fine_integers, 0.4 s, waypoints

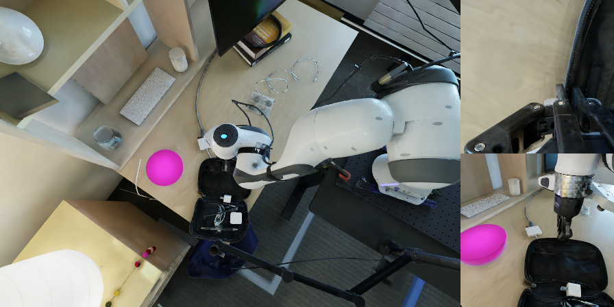R 579 279 30, 0 0 -100, -47 88 0, 9. Camera 476 444 967, 11 -20 -97, -86 -52 1
57899,27943,2975,-7592,30478,-25,885

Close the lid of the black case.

57934,28046,3015,-7654,30517,-123,0
